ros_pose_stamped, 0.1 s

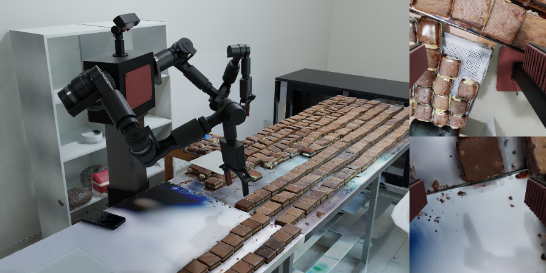R 541 -226 82, 7 21 -97, 84 -54 -6, 86. L 380 467 141, 2 -1 -100, 3 -100 1, 86. Camera 940 -1674 846, -32 88 -34, 94 34 0
right_pose: {position: {x: 0.5415, y: -0.2256, z: 0.0822}, orientation: {x: -0.874, y: -0.473, z: -0.082, w: 0.076}}
right_gripper: {position: 0.0856}
left_pose: {position: {x: 0.3798, y: 0.4669, z: 0.1414}, orientation: {x: 1.000, y: 0.014, z: 0.008, w: 0.005}}
left_gripper: {position: 0.0856}

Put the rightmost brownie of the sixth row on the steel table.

right_pose: {position: {x: 0.5531, y: -0.1995, z: 0.0652}, orientation: {x: -0.833, y: -0.538, z: -0.096, w: 0.081}}
